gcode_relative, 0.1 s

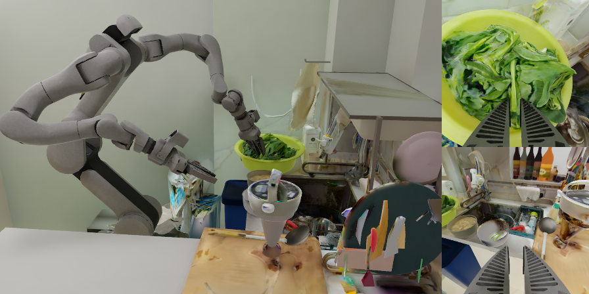R 357 -205 210, 82 22 -53, 26 -97 0, 29. L 530 326 110, 39 33 -86, 83 -52 18, 20. Camera 519 -1485 796, -10 93 -34, 99 10 0

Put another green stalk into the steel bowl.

T1 G91 G1 X0.0 Y0.0 Z0.0 A0.0 B0.0 C0.0 S30.1
T2 G91 G1 X0.5 Y-0.2 Z-0.6 A0.0 B0.0 C0.0 S21.8
